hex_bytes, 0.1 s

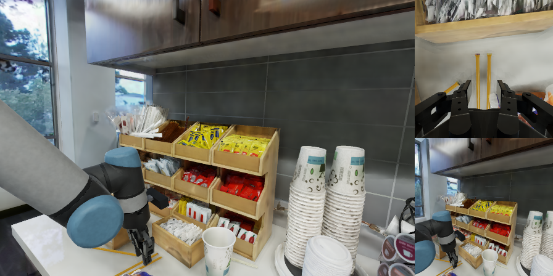R -163 404 505, 12 99 12, 69 0 -73, 37. Camera 442, 1 15 99, 100 -4 0

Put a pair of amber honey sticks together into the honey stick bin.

7FF7FE812800800800906
